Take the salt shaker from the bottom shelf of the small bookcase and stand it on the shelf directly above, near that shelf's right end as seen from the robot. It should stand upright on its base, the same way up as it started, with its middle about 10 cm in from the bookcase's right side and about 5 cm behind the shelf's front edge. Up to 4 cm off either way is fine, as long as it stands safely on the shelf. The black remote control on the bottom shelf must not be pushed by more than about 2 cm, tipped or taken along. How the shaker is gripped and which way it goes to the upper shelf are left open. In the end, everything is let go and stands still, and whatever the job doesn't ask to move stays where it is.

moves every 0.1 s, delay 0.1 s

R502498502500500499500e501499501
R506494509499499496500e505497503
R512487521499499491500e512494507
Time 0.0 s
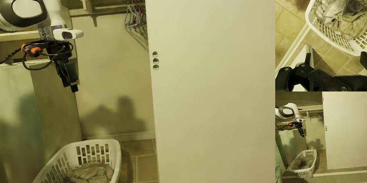C513 R437534415506599515440492579087e356451316

R519477537499498485500e519490512
R523467555499497480500e527487519
R522458575501495476500e533484527
R517450594504493474500e538483535
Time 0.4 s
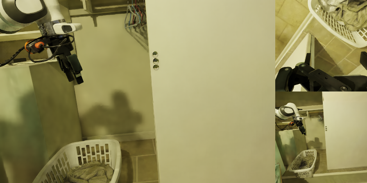C513 R442526427523596516436503577087e361449318

R506443613509491473500e540483543
R491438628513489473500e540485550
R490456597510492481500e530489541
R475455604513489483500e528491545
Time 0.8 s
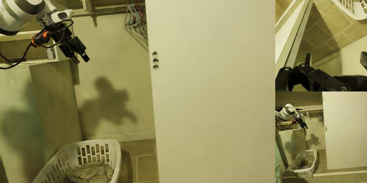C513 R441511455544585528431512571087e369446326

R458449614517486483500e526494549
R464458590514489487500e520496540
R442456600517486488500e518498545
R422453606520482489500e516500550
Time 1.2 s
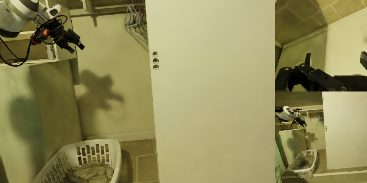C513 R429498483551572546424514563087e376444337

R437463583516485491500e512501541
R418464585518483494500e510503546
R403463584520480495500e508506549
R425470565516484497500e506505539
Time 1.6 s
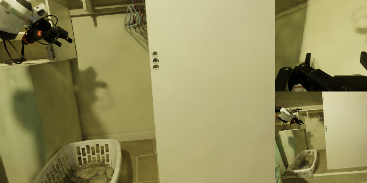C513 R405487507547557567414510550087e378444347

R412473562515482499500e503507542
R405474557515481500500e501509542
R396473553516479500500e498510543
R399478544514481502500e497511540
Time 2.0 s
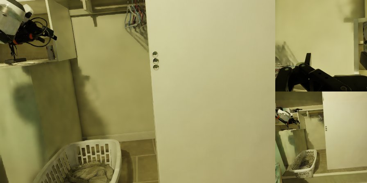C513 R372479525530543585405505531087e379446358

R418483534511484502500e497510535
R445487525508489502500e498508526
R472490518506494501500e499506518
R489492513504497500500
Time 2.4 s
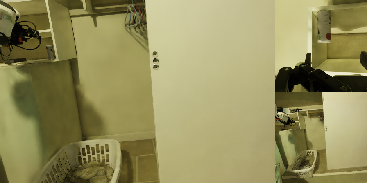C513 R351476531517537591402501518087e378448365

R497493509503498500500
R499493507
R500494506
R500494505
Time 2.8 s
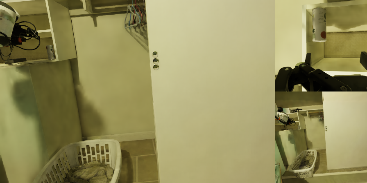C513 R350476532516536592402500517087e378448367

R500496505
R500498503
R499499502
hold
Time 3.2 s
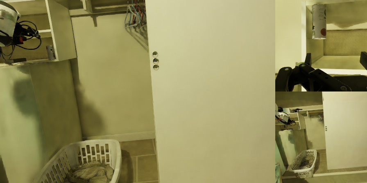C513 R350475534516535593401500517087e378448368

hold
hold
hold
hold
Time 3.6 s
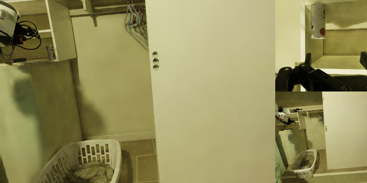C513 R350475534515534593401500516087e378449368

hold
R500509507500508500481
R499517514500516500481
R500524522500522500484
R499527527500525500495
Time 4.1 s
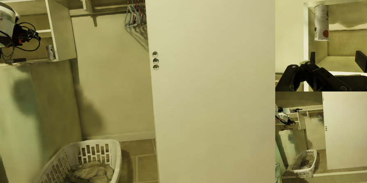C513 R351477535523534591403500525070e377450370

R504526531500526500500
R511524533500526501500
R516521533500525501500
R520519533500524501500
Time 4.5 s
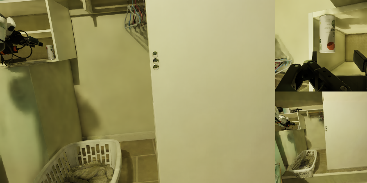C513 R353486543548534581414500551067e372457383

R520518531500522501500
R520517529499520501500
R516515525499515500500
R514512521499512500500
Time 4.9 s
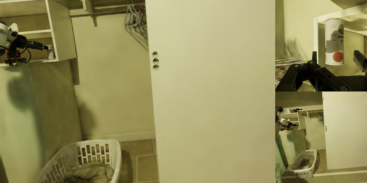C513 R358490550561534571424500565067e368466394

R511509515499508500500
R509506511498505500500
R507503506498503500500
R506502502497502499500
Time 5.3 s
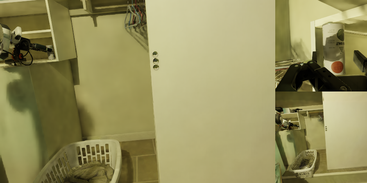C513 R360493555566533568429498570067e365473401

R504501499497502499500
R504501498496502498500
R503502497496502498500
R504502497496502498500
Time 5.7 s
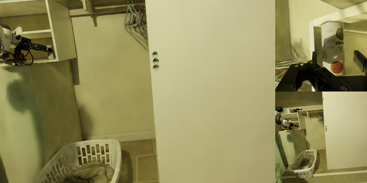C513 R361493556566533567429497571067e365475402

R503503498497501499500
R502502498
R501502499
hold
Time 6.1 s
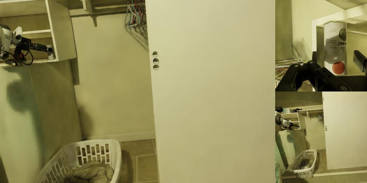C513 R361493555568533566430500572067e365475402

hold
R499502499
R499502499
R499502499
hold
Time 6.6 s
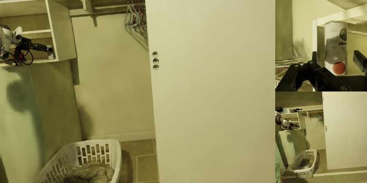C513 R361493555568534566430500572067e365475402

hold
hold
hold
hold
R500499500500500500460
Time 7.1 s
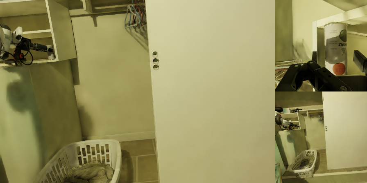C513 R361494555567534565430500572067e365475402

R500499500500500500460
R500500500500500500460
R500500500500500500460
R500500499500500500460
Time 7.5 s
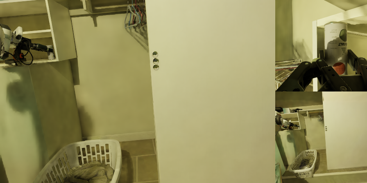C513 R361493555567534566430500572042e365475402

R500500499500500500460
R500500499500500500460
R500500499500500500460
hold
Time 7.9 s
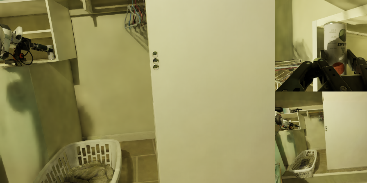C513 R361493555567534566430500572040e365475402

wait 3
R500495498
R500489496
R497485487500497500490
R494482478500494500490
R493478468500490500490
R491475461500487500490
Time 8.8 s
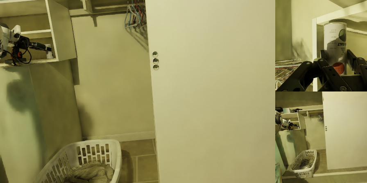C513 R359491553566534567429500570040e365472400

R491466453500484500490
R491460446500481500490
R491449446500479499490
R492442446500477499490
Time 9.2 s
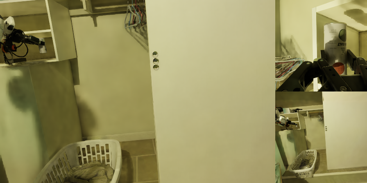C513 R353478543552535578417499556040e370459385

R493435456500477499490
R493431466500477499490
R494432484500477498490
R493433500500477498490
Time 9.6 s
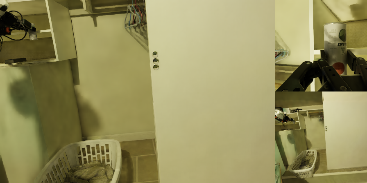C513 R350459533535535587408499538040e374450371

R493442519500478499490
R494446534501479499490
R494459546502483500490
R495469554503486500490
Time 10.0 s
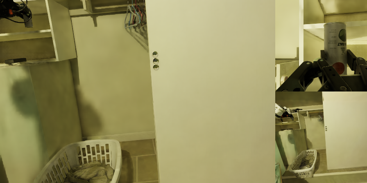C513 R347441535515537592401501516040e376451372

R496483558503491501490
R497490559503494501490
R498499557503497501490
R499505555503499501490
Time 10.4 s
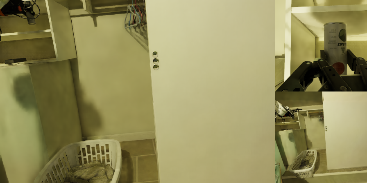C513 R346439547509536593400501509040e376457383

R498510547
R498511539
R500509530
R502507522503501499490
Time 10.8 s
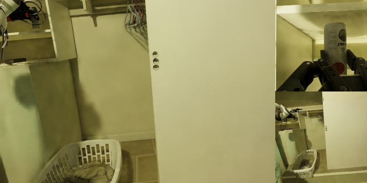C513 R345445560506537593400499507040e374467396

R503504514503501499490
R504502509503502498490
R503501506503502498490
R503504505503502498490
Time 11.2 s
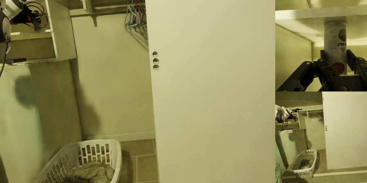C513 R345447562506537593400498507040e374470400

R503504505503502498490
R503504505503502498490
R503504505503502499490
R503504505503502499490
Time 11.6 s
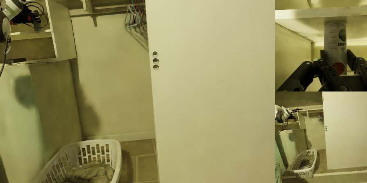C513 R345447562506537593400499507040e374470400

R504504505503502499490
R504504505503502499490
R503504504
R502504503
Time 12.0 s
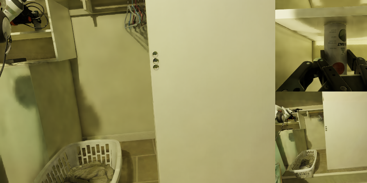C513 R345447563507535593400500508040e374470400

R502504502
R501503501500500500540
R500503500499500500540
R500502500499500500540
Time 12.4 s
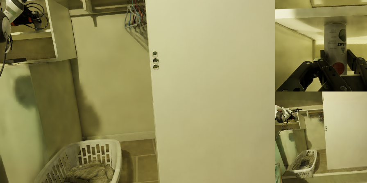C513 R345448563508534594400500508048e374470400

R500498499500500500539
R500494498500500500529
R499491497500500500519
R498489488500500500510
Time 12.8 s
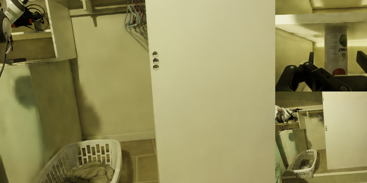C513 R345450564508535593400500508086e374470400

R498486478
R496481462
R497477448
R499474436
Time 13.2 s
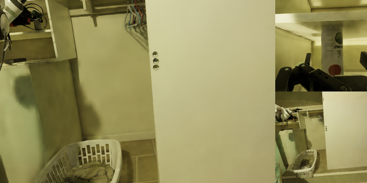C513 R343448560507534594400499508086e374467396

R500475429
R501481433
R500487440
R499495456
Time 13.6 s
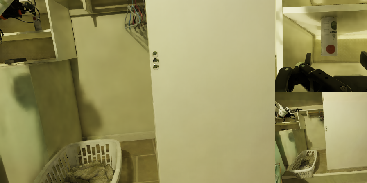C513 R343439544509533594400500509086e376455382

R498500471
R497502482
R496501488
R496498490
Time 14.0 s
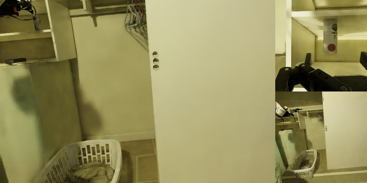C513 R344440539510534593401502510086e376451374

R496496491
R496495491
R496496493
R497498496
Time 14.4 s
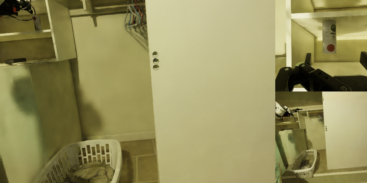C513 R343439537508534594400499509086e377451373

hold
hold
R501501502
R501500502
